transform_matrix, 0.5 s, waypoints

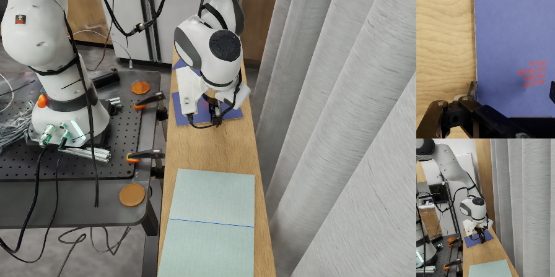R 371 56 39, -6 34 -94, -12 93 35, 85. Camera 340 -615 748, 2 62 -79, 100 -3 0
matrix: -0.990 -0.123 -0.064 0.371 -0.138 0.929 0.344 0.056 0.017 0.349 -0.937 0.039; gripper: 0.085

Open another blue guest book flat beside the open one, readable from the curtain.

matrix: -0.990 -0.134 -0.044 0.367 -0.141 0.930 0.339 0.090 -0.004 0.342 -0.940 0.041
